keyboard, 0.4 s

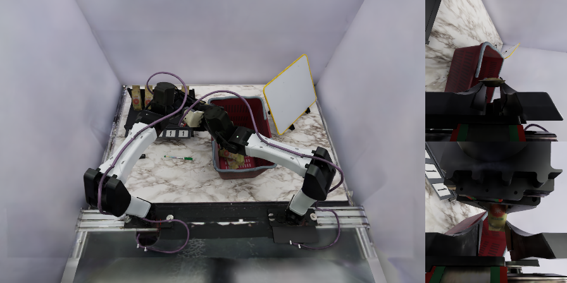R -13 677 529, -43 33 84, 31 -82 48, 52. L -49 661 546, 51 47 72, 36 -88 32, 31. Camera 957, 0 87 50, 100 0 0

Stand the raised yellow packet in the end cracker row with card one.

R> d26 f38 s36 k14 q8 l2 x1 L> a42 f35 w29 k3 e2 j18 x5
